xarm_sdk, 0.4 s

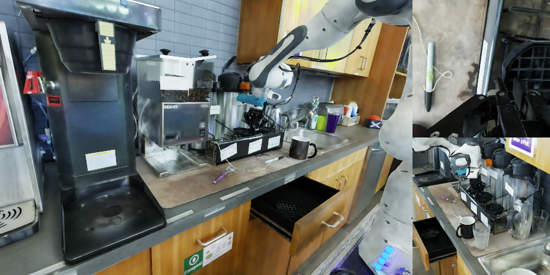R 586 -134 274, 9 1 -100, 99 11 9, 16. Camera -17 631 504, 75 -60 -27, -61 -79 5
arm.set_servo_cartesian([585.6, -134.2, 273.8, 174.7, -0.2, 96.2])
arm.set_gripper_position(155)

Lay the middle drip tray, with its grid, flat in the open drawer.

arm.set_servo_cartesian([585.4, -133.8, 281.3, 175.2, 0.1, 96.2])
arm.set_gripper_position(2)
